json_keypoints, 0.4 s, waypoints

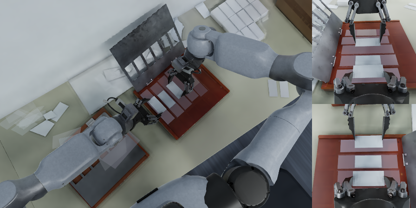R 400 -309 52, -6 33 -94, 99 16 -1, 75. L 386 -201 45, 11 -72 -68, -99 -15 0, 74. Camera 107 -22 1222, 23 -15 -96, -55 -84 0
{"right": {"points": [407.6, -348.9, 164.9, 353.8, -316.3, 52.4, 447.2, -301.3, 51.8]}, "left": {"points": [372.9, -114.8, 127.6, 339.5, -208.4, 45.4, 432.7, -194.2, 45.4]}}

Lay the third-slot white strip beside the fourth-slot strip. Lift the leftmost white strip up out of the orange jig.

{"right": {"points": [406.6, -349.5, 166.3, 360.1, -314.9, 53.3, 442.5, -302.6, 53.8]}, "left": {"points": [371.7, -118.2, 132.4, 344.7, -212.7, 52.1, 426.6, -199.7, 52.0]}}
